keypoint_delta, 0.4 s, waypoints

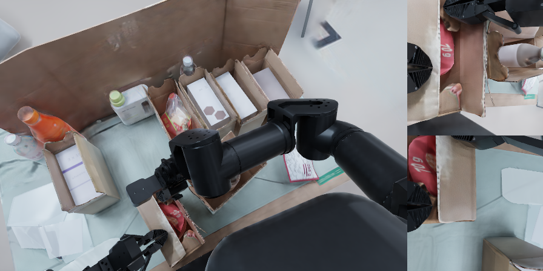R -124 769 94, -32 93 -21, -56 0 83, 0. L -116 759 -21, 59 71 39, 56 -1 -83, 0. Camera 921, 0 94 35, 100 0 0

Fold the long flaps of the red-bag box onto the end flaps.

R500454501501500500501500500 L500503500500499500500499501
